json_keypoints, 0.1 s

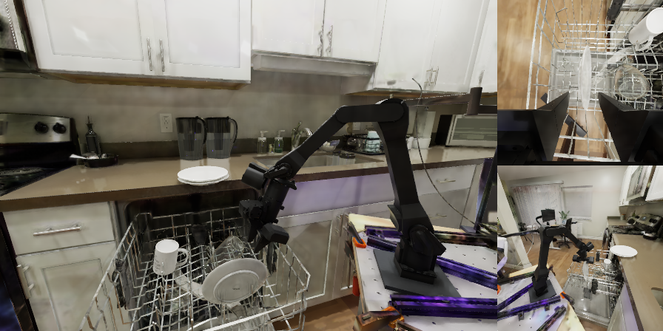R 389 59 -100, 31 29 -91, 67 -74 0, 45. Camera 212 530 247, 37 -90 -23, -93 -38 0
{"arm": {"points": [351.1, 24.1, 8.8, 366.6, 82.9, -99.6, 410.5, 34.7, -99.9]}}

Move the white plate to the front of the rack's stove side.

{"arm": {"points": [351.4, 28.8, -1.5, 367.5, 88.3, -109.6, 412.4, 39.9, -109.4]}}
